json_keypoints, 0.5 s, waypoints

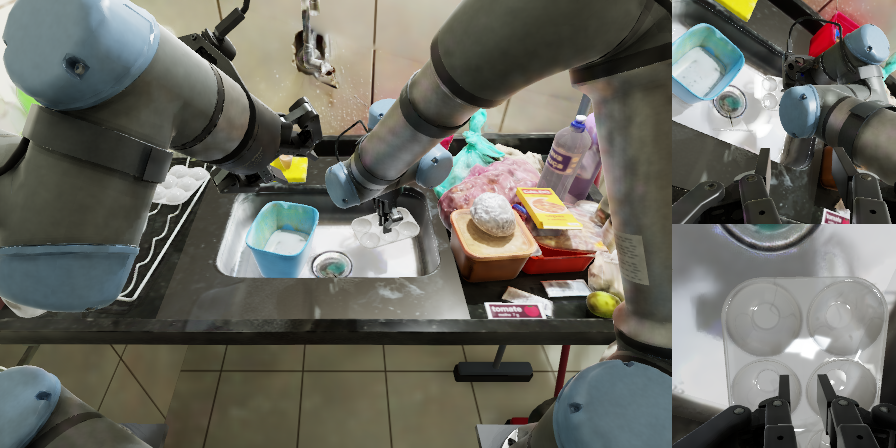R 569 -136 -62, 6 -5 -100, 94 34 4, 21. L 276 27 318, 64 -29 -71, 24 -80 55, 45. Camera -155 -36 613, 73 2 -68, 1 -100 -2
{"right": {"points": [562.1, -130.2, 57.3, 550.0, -142.8, -63.1, 588.2, -129.1, -61.5]}, "left": {"points": [198.8, 61.3, 403.4, 283.9, 0.8, 336.0, 268.1, 52.4, 300.6]}}

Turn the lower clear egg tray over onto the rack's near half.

{"right": {"points": [518.4, -104.5, 142.3, 506.7, -71.3, 27.1, 526.7, -71.9, 26.7]}, "left": {"points": [198.9, 61.4, 403.7, 283.9, 0.7, 336.3, 268.1, 52.3, 300.9]}}
